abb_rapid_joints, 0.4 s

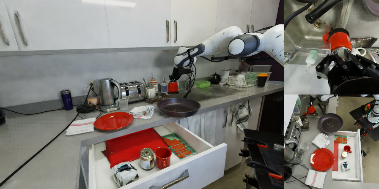R joints -29 43 -6 -66 7 135 -5, 725 -467 168, 37 -22 -90, 51 86 0, 35. Camera 359 699 381, 51 -82 -25, -86 -51 -7
MoveAbsJ [-29.4,43.4,-5.6,-66.3,6.5,135.4,-5.0], vmax, fine, tool0;
g_MoveTo 35.3;

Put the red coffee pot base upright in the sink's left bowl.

MoveAbsJ [-35.5,48.9,-7.4,-63.4,8.5,137.5,-4.7], vmax, fine, tool0;
g_MoveTo 58.0;
